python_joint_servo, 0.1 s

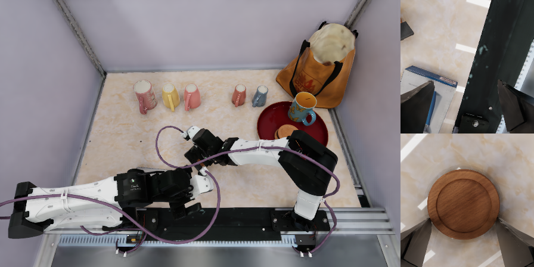R joints 57 106 60 -8 6 6, 242 39 19, 40 43 -81, 74 -67 1, 86. L joints -77 52 41 -42 -2 -1, 60 85 123, 17 -58 -80, -96 -27 -1, 86. Camera -107 17 855, 49 4 -87, 1 -100 -4
right.servo_j([0.989, 1.854, 1.046, -0.135, 0.108, 0.102])
right.gripper.move(0.086)
left.servo_j([-1.349, 0.911, 0.711, -0.728, -0.039, -0.022])
left.gripper.move(0.086)

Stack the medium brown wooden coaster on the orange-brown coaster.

right.servo_j([0.966, 1.737, 1.048, -0.229, 0.110, 0.108])
right.gripper.move(0.045)
left.gripper.move(0.087)
